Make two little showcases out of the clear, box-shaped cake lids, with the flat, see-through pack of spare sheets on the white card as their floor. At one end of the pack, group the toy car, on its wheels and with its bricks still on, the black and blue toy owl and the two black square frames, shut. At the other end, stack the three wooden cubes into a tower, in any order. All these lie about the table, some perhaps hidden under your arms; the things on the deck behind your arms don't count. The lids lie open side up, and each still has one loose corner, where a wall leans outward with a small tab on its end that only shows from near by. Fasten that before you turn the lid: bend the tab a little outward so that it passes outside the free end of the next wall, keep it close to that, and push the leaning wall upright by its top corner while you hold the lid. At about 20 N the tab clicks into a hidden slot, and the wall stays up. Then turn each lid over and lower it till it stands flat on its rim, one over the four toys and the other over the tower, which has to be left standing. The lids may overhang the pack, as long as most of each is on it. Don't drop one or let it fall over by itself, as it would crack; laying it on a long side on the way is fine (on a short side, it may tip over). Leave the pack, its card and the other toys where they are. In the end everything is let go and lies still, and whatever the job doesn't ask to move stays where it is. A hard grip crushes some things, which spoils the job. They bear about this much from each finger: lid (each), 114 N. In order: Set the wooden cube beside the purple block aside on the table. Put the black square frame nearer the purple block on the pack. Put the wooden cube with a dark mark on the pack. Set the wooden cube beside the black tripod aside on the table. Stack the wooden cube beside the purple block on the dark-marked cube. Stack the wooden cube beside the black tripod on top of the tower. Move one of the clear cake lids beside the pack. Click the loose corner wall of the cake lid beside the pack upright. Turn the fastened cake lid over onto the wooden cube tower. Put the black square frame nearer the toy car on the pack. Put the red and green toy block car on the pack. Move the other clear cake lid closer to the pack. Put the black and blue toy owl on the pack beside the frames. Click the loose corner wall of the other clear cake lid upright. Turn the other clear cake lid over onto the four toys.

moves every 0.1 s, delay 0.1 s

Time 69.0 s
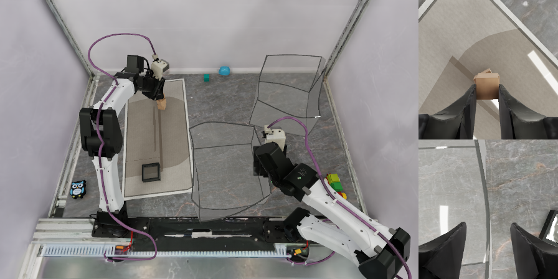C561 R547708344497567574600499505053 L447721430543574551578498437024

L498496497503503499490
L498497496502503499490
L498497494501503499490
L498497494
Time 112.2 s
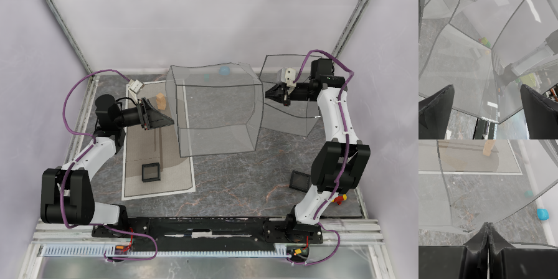C561 R544676393406525524516471594000 L470677369597500525513415449078

R453490472455490519500 L499495526474494490500
R452491472454490519500 L498494529474493490500
R452489473455491519500 L497493532474492491500
R451487474456491519500 L496492535474491492500
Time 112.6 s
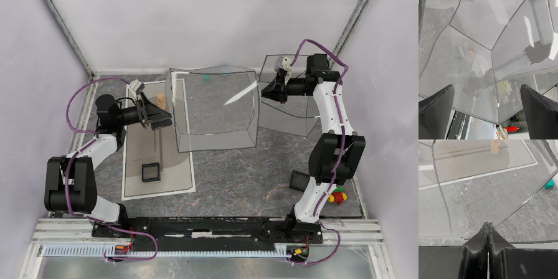C561 R542679397406526523522495597000 L468678373596499527507405471078

R450486475456491519500 L497492537474490493500
R449484476457491519500 L498494536473490494500
R452484473465489518500 L501496530478492496500
R452485471467488517500 L502498529479491497500
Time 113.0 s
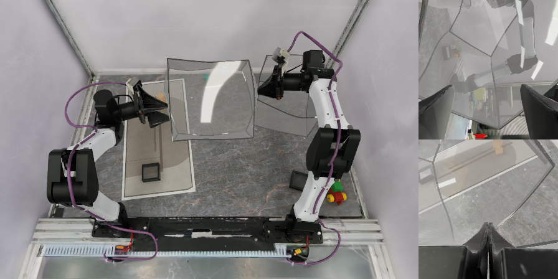C561 R540680401406525525530522593000 L465677379595501531503400494078

R452484470469487517500 L503499527480492498500
R451483470469487518500 L504500528480492498500
R452483467473485517500 L505501525484493499500
R452483465475485517500 L506502522485493500500
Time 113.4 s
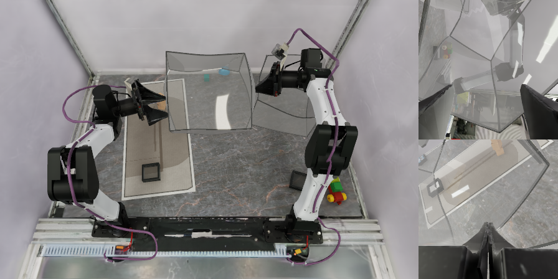C561 R539681405407524527535538586000 L464676384594504535500400510078

R451485464475484516500 L507504520485494500500
R450485465475484517500 L507504520485494501500
R450486465475483517500 L507504520484495501500
R450487464477482516500 L508506518485496501500
